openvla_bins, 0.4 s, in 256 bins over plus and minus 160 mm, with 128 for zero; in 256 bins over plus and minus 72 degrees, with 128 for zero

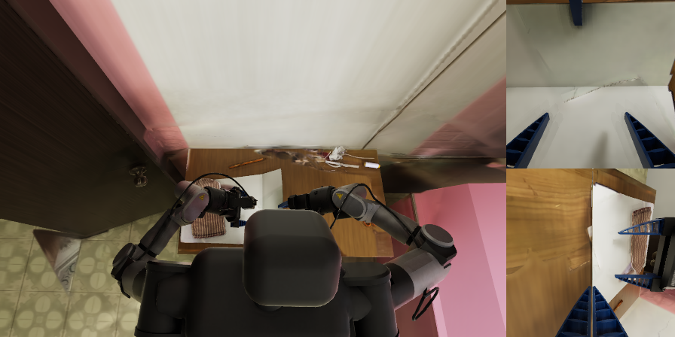R 106 142 1163, -71 22 67, -71 -23 -67, 1. L -16 162 1192, 68 25 69, -1 94 -33, 89. Camera 1220, -1 -32 -95

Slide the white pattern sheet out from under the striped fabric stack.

128 128 128 128 128 128 0 79 122 134 125 94 138 228
